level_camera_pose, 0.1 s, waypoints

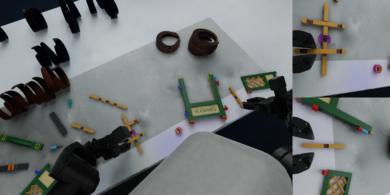R 500 822 312, -21 87 46, 91 0 41, 30. L -85 825 114, 43 87 25, 49 0 -87, 11. Camera 872, 0 93 38, 100 0 0
R625706328479587546591500541030 L479706279543587525549500413011

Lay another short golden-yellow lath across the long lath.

L481708278544587524548500412000
